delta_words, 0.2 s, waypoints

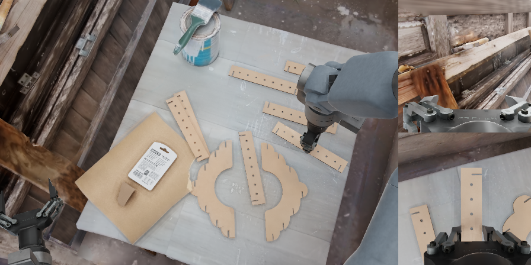R 281 1169 437, 8 100 -5, -55 0 -84, 33. L -390 1075 308, -29 28 92, 96 3 29, 103. Camera 1215, 0 93 37, 100 0 0

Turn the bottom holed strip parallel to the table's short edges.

R left 8 down 9 away 26 ccw 12 close 11
